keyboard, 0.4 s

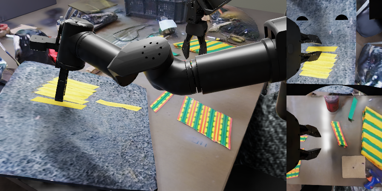R 233 593 1180, 0 100 0, 86 0 -52, 53. L -283 543 797, -29 96 -3, -8 0 100, 34. Camera 701, 0 56 83, 100 0 0

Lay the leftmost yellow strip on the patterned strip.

R> x1 L> a1 f10 w3 x1
